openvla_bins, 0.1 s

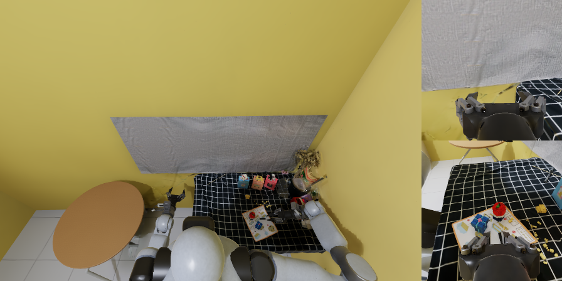R 373 507 1121, -69 41 60, 17 -71 68, 24. L -241 355 1277, 12 -47 87, 99 7 -10, 90. Camera 1232, -2 -70 -71

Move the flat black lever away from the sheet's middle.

134 128 135 128 123 115 65 128 128 128 128 128 128 255
